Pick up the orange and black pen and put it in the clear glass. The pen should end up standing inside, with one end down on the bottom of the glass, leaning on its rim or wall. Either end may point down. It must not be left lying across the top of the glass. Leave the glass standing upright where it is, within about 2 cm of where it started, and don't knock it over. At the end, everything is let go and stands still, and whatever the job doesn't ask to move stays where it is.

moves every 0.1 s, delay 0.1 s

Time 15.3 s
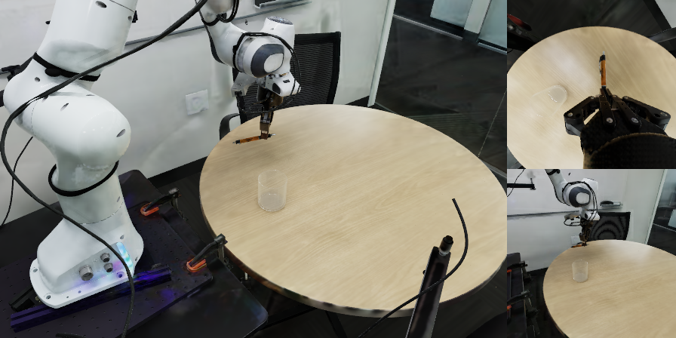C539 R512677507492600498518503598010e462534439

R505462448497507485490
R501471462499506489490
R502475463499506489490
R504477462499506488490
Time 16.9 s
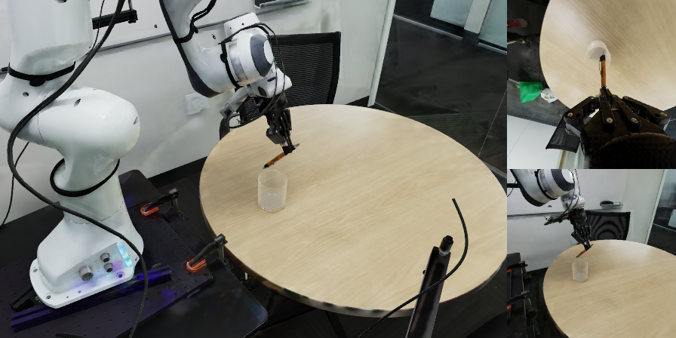C539 R526660465535592485533503594010e447516420

R500491492502503497490
R500491492502503497490
R501491492502503497490
R500492495502502498490
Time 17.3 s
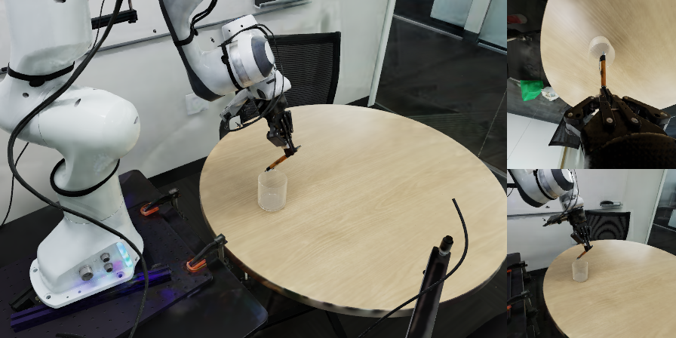C539 R527660462538591484534502594010e447516419

R499492498502502499490
R498492500502502499490
R498492501503502499490
R498492501502502499490
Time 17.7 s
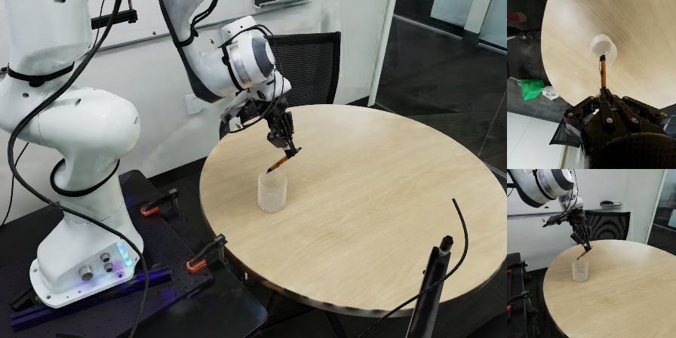C539 R527660461539591484534502594010e447516418

R498492501502502499490
R498493501
R498495500
R499497498
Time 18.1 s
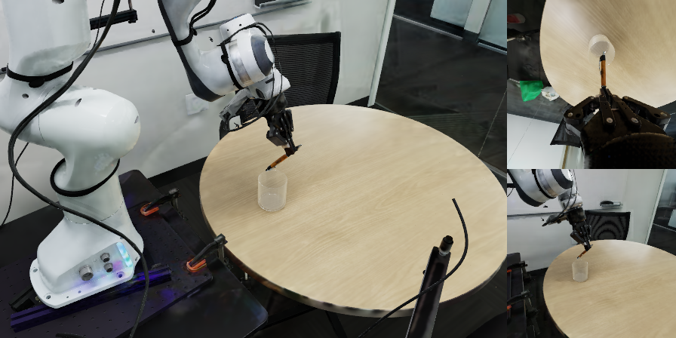C539 R527658461539591485535500594010e446515417

R499499498
hold
hold
hold
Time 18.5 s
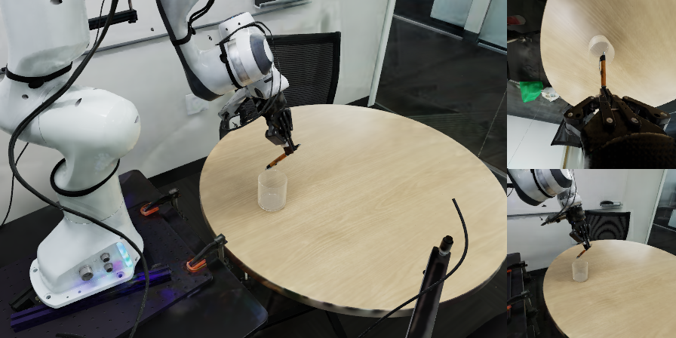C539 R527658461539591486535500594010e446515416

hold
hold
hold
hold
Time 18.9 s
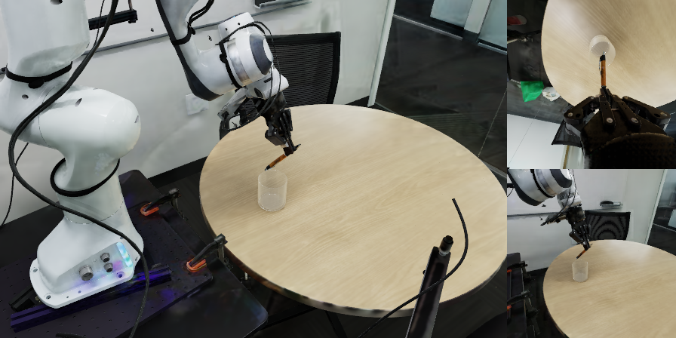C539 R526658461539591485535500594010e446515416

R497510503499500496490
R492521504497500491490
R487534506495500487490
R485543506494501486490
R488542505494501488490
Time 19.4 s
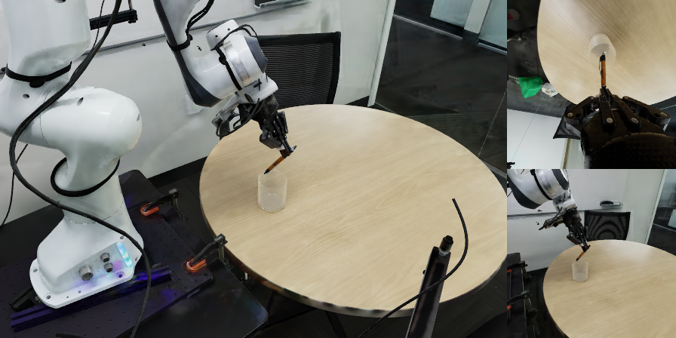C539 R524661461548586483535499594010e445516420

R496539504496501492490
R503533504498500496490
R507529502
R507525502
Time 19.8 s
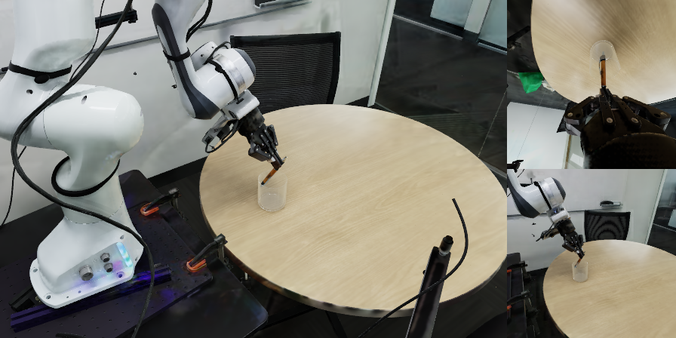C539 R520671462555581479536500593010e445521431

R504522503
R502521504
R501520504
R501520503
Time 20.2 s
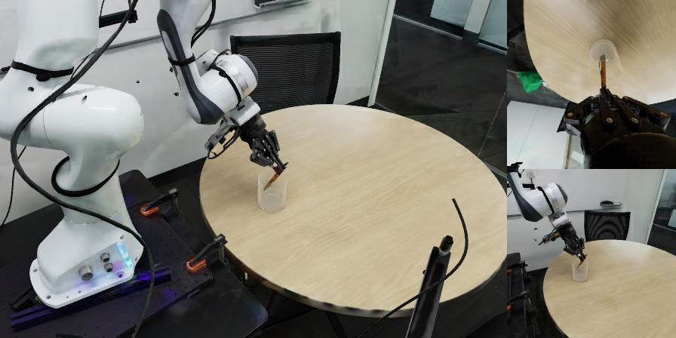C539 R521674462556580479536500593010e445524436

R500521503
R500521503
R500518503
R499516503
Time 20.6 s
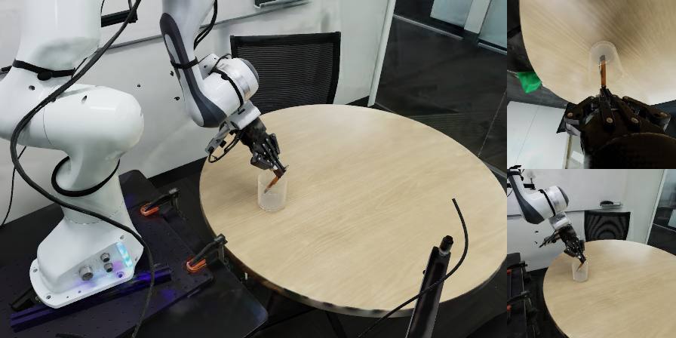C539 R522677462556580479536500593010e446526439

R499513503
R498512503
R498511503501499503490
R498511503501499503490
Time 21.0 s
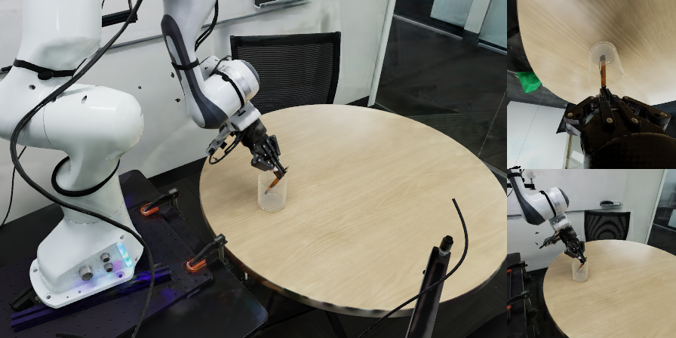C539 R522678462556580479536500593010e446527440

R499510502
R500507501
R501504500
hold
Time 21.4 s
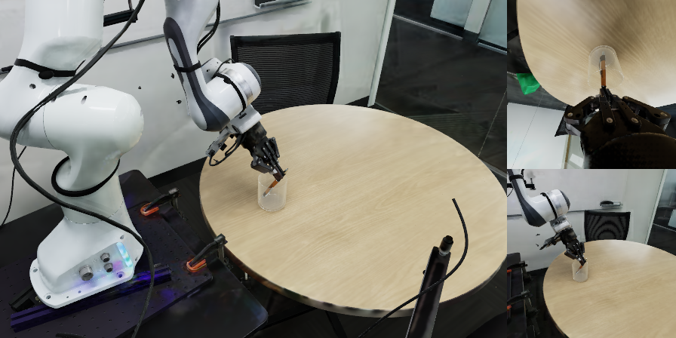C539 R521681462555581479535500594010e447528441

hold
hold
hold
hold
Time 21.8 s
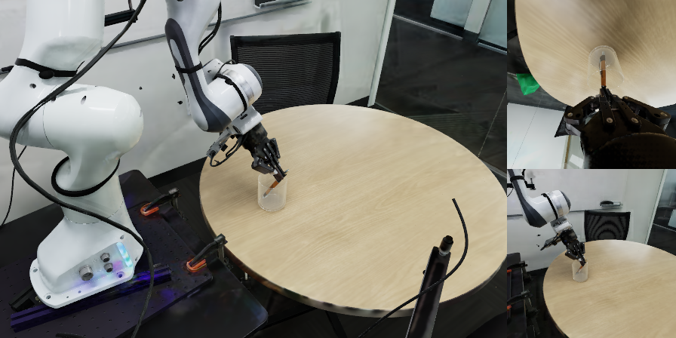C539 R522681463554581480535500594010e447529442

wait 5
R499498500500500500532
R499498500500500500532
R499498500500500500531
R499498500500500500522
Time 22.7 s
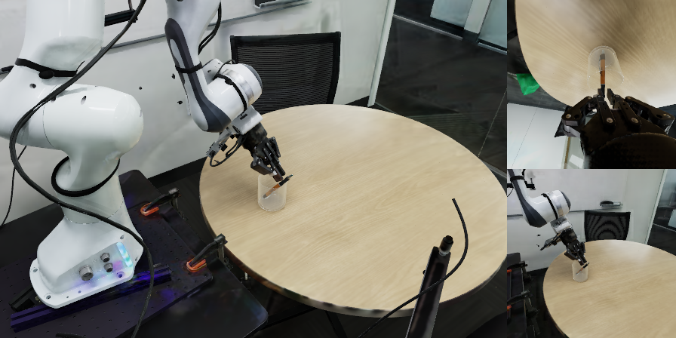C539 R522681463554581480535500594024e447529442

R499499499499500500513
R499499499499500500505
hold
R500499498
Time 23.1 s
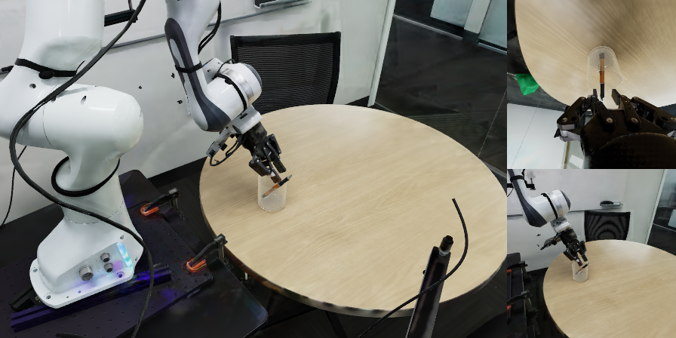C539 R521681463554581480535500594042e447529441

R500499497
R500500498
hold
hold
hold
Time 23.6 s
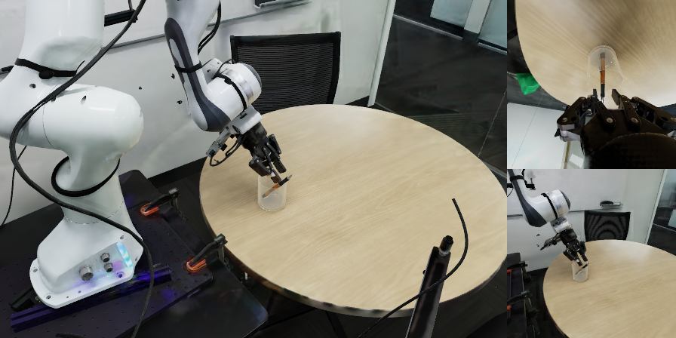C539 R522681463555581480535500594042e447528441

R494491501
R489482503
R484466506500501500524
R481453507501501500524
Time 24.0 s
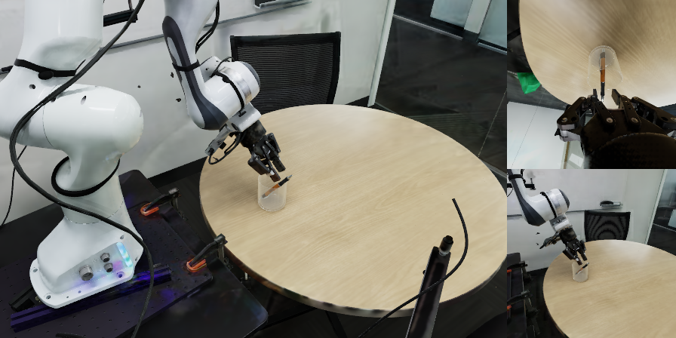C539 R521678463555581479535501594043e446526439

R481444506501500500540
R481440504501500501534
R485456501501500501526
R488474499501500501517
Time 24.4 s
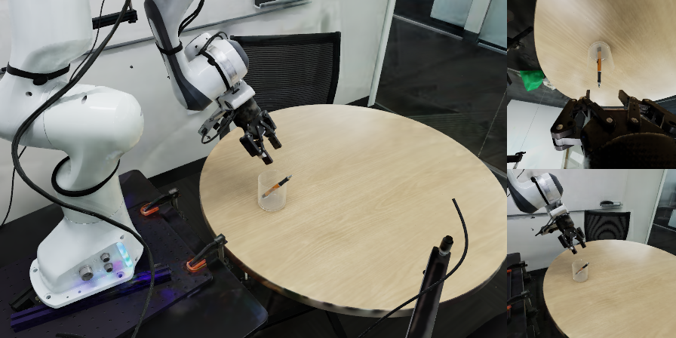C539 R517664466555581478535501594075e443518426

R492490498501500501508
R494499499
R497502501
R499502502
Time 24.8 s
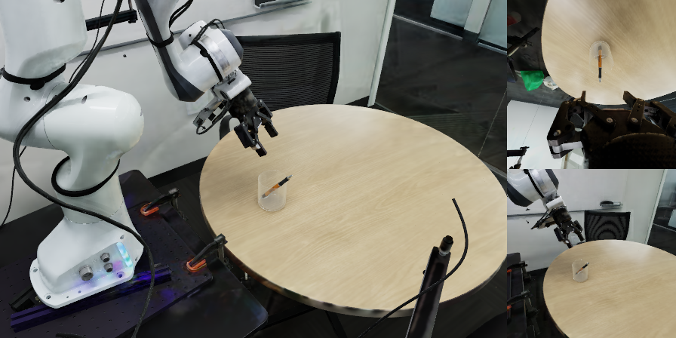C539 R515659465554581479535500594088e441514418

R499502503
R500502503
R501501502
R502501500
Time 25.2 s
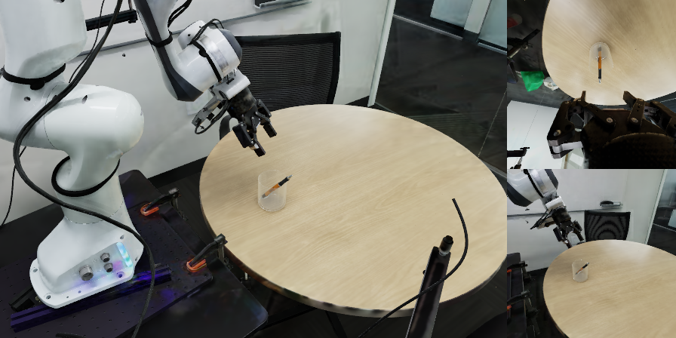C539 R514659465554582480535500594088e441514418

R503501500
R503501500
R502502501
R502502501
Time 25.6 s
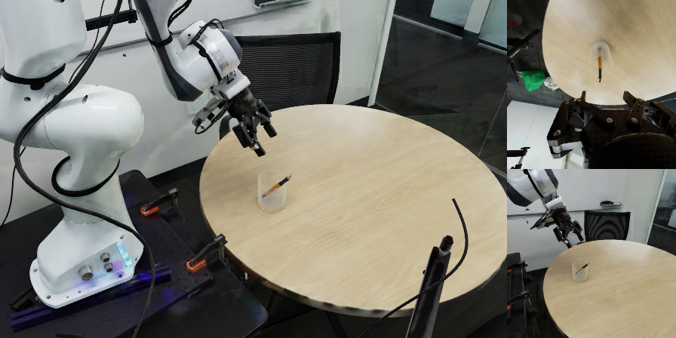C539 R514659465554581479535500594088e441514419

R502501502
R502501502
R501500502
hold
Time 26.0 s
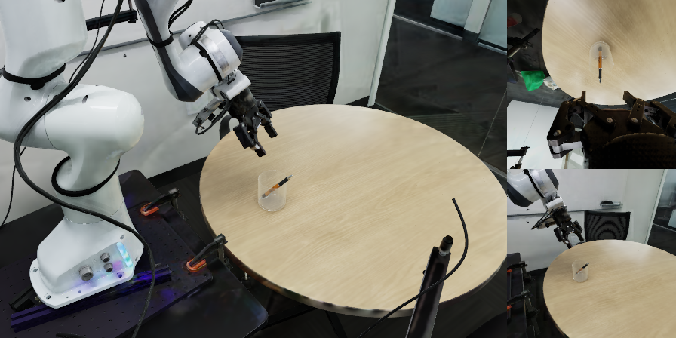C539 R515659465554581479535500594088e441515419

hold
hold
hold
hold
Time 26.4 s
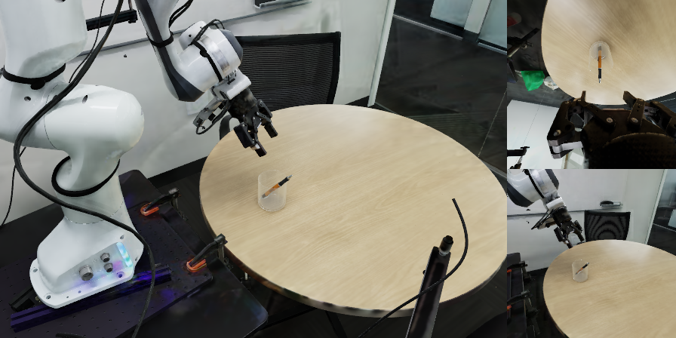C539 R515659465555581479535500594088e441515419

hold
hold
hold
hold
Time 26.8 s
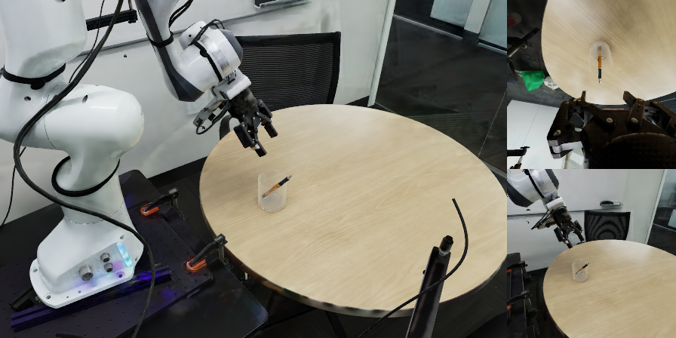C539 R515659465555581479535500594088e441515419

hold
hold
hold
hold
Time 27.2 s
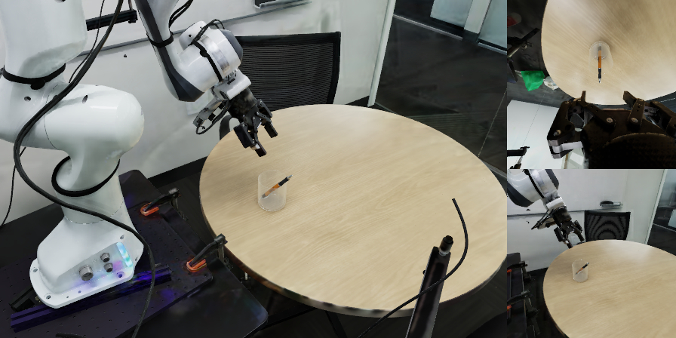C539 R515659465555581479535500594088e441515419

done
